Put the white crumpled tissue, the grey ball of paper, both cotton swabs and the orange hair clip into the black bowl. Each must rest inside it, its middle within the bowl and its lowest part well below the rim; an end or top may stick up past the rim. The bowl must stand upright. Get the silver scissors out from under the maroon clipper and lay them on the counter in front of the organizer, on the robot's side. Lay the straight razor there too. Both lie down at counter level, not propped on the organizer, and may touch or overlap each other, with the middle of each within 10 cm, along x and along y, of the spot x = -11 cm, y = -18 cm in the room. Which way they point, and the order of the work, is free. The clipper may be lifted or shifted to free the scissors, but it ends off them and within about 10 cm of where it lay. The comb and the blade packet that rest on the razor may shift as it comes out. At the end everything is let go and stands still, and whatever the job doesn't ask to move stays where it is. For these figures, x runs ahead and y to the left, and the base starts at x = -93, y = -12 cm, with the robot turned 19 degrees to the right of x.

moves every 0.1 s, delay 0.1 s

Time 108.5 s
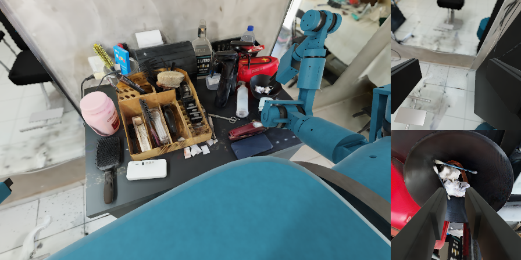C554 R588639417478595523464514408020e590624354 L339655301463564567587499549072e326601188 E470554

R485476468e492499500
R491487483
R497496497
hold
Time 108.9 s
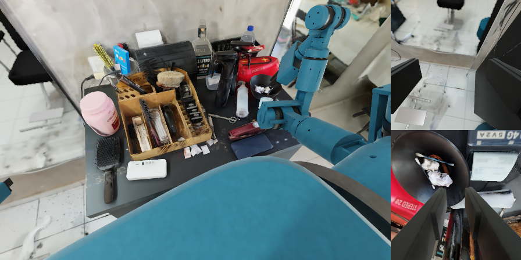C554 R584632407479595523464515408020e587624354 L339655301463564567587499549072e326601188 E470554

hold
R498500500e500501499
R492499500501501498500e502502497
R484498499503501495500e504504495
R475500497504500494500e506506493
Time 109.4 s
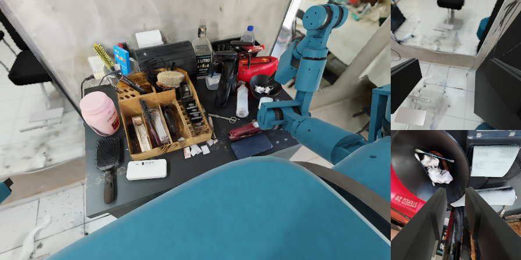C554 R581631407480595525463517409020e587624353 L339655301463564567587499549072e326601188 E470554

R466503492503499494500e507506492
R460508485503498494500e508507491
R455514478502496494500e508508489
R453520470500495495500e507507489
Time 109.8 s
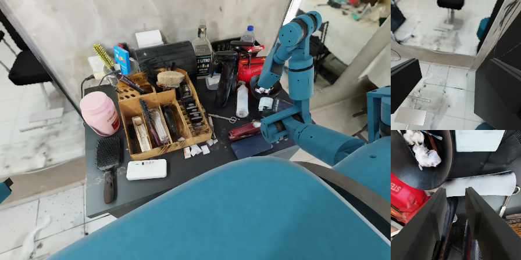C554 R565633403488595530466524409020e590627350 L339655301463564567587499549072e326601188 E470554

R454525463498495496500e505507489
R460527459497495496500e505507490
R468525461497495497500e504506491
R478521467497496498500e503505493
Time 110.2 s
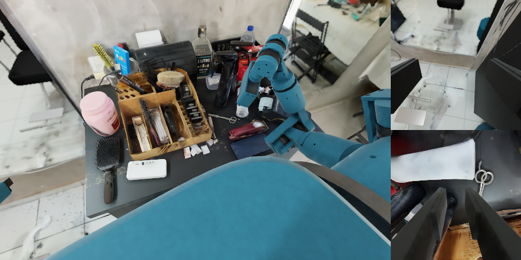C554 R547643388491596526473523407020e592630346 L339655301463564567587499549072e326601188 E470554

R488513479498498499500e502503496
R496505492e501501499
hold
hold
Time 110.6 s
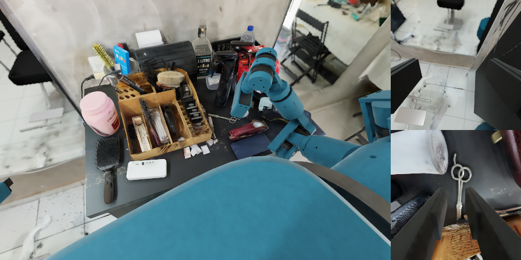C554 R542648381492597524476522405020e593631344 L339655301463564567587499549072e326601188 E470554

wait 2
R495506502497502501500e504496504
R486523506491507504500e516489509
R485534508486512506500e526484512
R493528507488512504500e522486510
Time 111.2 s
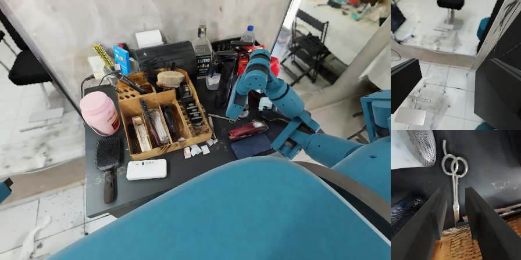C554 R537655381488598515468511406020e597629345 L339655301463564567587499549072e326601188 E470554

R500512504495506501500e509493505
R501502501
hold
hold
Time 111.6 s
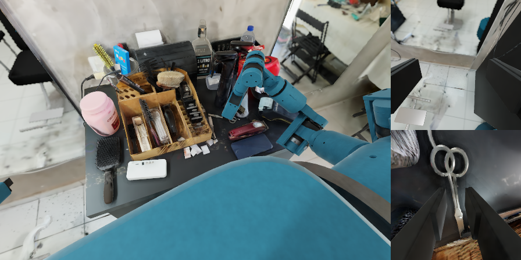C554 R536660383487599509461503408020e602626347 L339655301463564567587499549072e326601188 E470554

hold
R500501500499500499500
R500502501
R499502501499500499500
R500502501
R500502501499501499500
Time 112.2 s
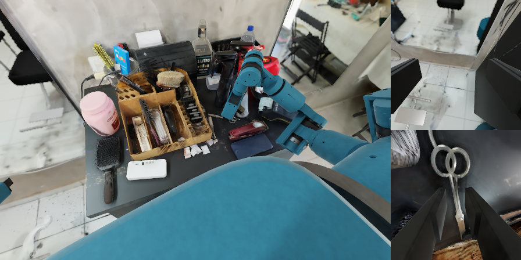C554 R537661383488599508460502408020e601626348 L339655301463564567587499549072e326601188 E470554

hold
R499502500
R500502500
R500502500
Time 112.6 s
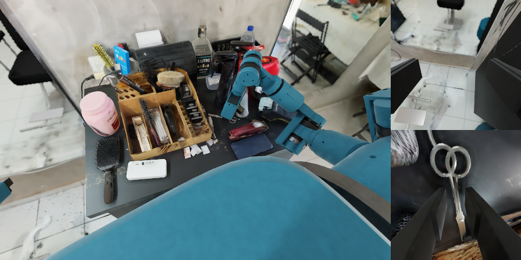C554 R536661383489599507460502408020e601626348 L339655301463564567587499549072e326601188 E470554

R500503500
R500503500
R500502500
R501502500
R500503500
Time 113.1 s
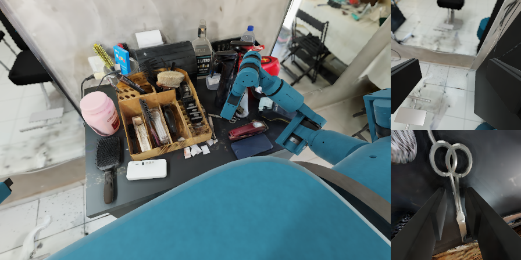C554 R536662384489599507460502409020e601626347 L339655301463564567587499549072e326601188 E470554

R500503500
R500502500
R501502500
R500503500
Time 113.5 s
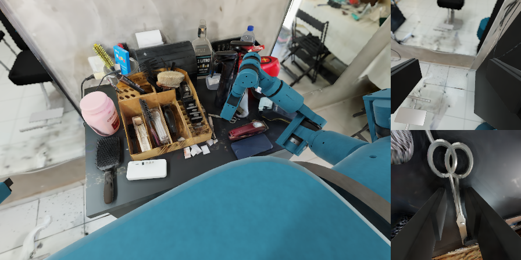C554 R536663384489599507460502409020e601626347 L339655301463564567587499549072e326601188 E470554

R500500500
R500500500
R500500500
R500499499
R500499499
hold
R501499500500500500494
R501500500500500500494
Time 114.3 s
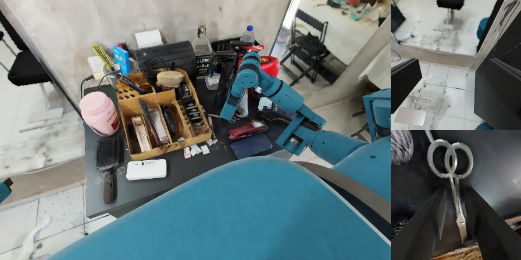C554 R536663384488599508460502408019e601626347 L339655301463564567587499549072e326601188 E470554

R500500500500500500491
R500500500500500500492
R500500500500500500494
R500500500500500500495
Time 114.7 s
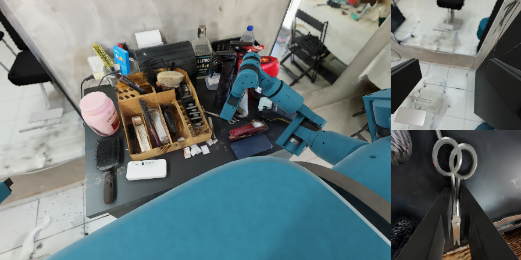C554 R536663383488599508460502408009e601626347 L339655301463564567587499549072e326601188 E470554

R500500500500500500495
R500500500500500500495
R500500500500500500504
R505499497
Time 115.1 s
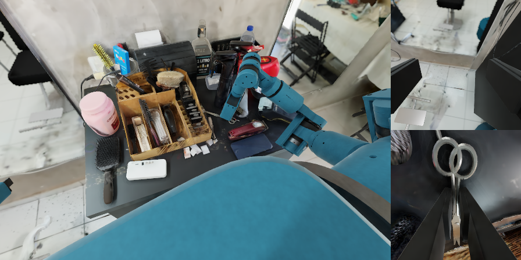C554 R536663383488599508460502408008e601626347 L339655301463564567587499549072e326601188 E470554

R510499493
R512499491
R510499493
R510499495
